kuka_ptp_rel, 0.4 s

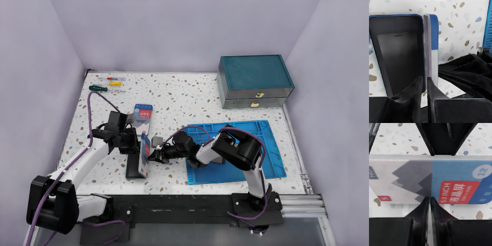R joints 54 118 47 55 -32 -11, 215 133 54, 5 97 -25, 100 -4 3, 4. L joints -18 73 45 -35 13 -20, 236 175 97, 35 -35 -87, -8 -94 34, 5. Camera -158 30 957, 51 -6 -86, -8 -100 2

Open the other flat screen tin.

R: PTP_REL {A1 0.24, A2 -0.12, A3 -0.47, A4 0.71, A5 0.11, A6 0.16}
R: GRIP(4.3)
L: PTP_REL {A1 -2.58, A2 0.63, A3 0.83, A4 -0.33, A5 -1.33, A6 -1.29}
